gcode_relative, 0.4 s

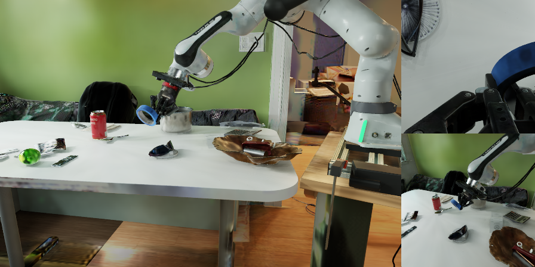R 744 225 105, 21 47 -86, 94 14 31, 14. Camera -30 1141 352, 51 -83 -25, -85 -52 0

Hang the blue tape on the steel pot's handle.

G91 G1 X3.6 Y-31.8 Z-5.0 A0.0 B0.0 C0.0 S0.0
